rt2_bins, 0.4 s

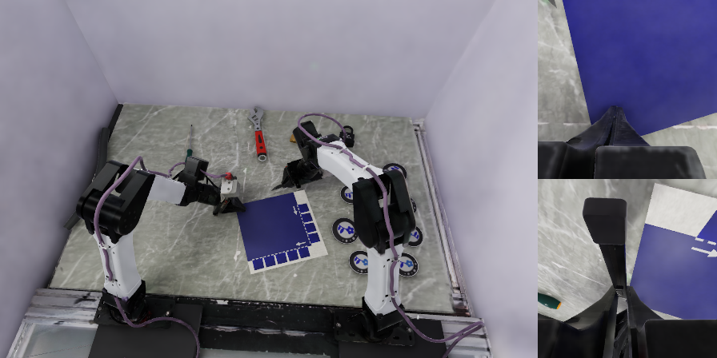R 391 -72 67, 20 20 -96, -88 -40 -27, 9. L 319 62 20, 2 -92 -40, -100 -2 -1, 0. Camera -133 -42 920, 53 3 -85, 6 -100 1

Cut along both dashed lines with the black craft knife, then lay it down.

0 93 119 133 79 98 210 254 128 128 128 128 128 128 255
